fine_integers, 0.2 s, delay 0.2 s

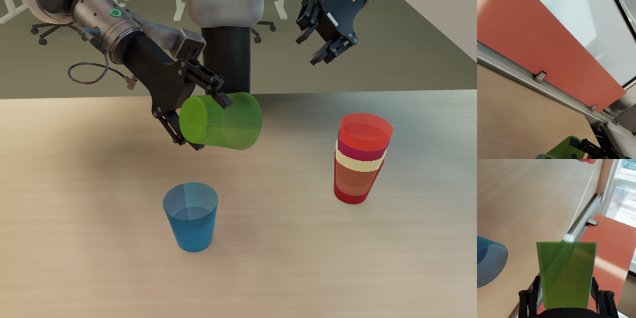R 557 -25 204, 58 68 -45, 7 51 86, 63. L 492 111 272, 81 -53 -23, -22 -66 72, 25. Camera 941 3 437, -79 2 -61, 3 100 -1
55666,-2450,20352,4938,22695,12554,6314,49222,11075,27164,19723,2492,11938,2507

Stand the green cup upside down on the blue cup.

56009,-3417,19468,2277,22146,9894,4202,49219,11075,27167,19734,2479,11941,2630
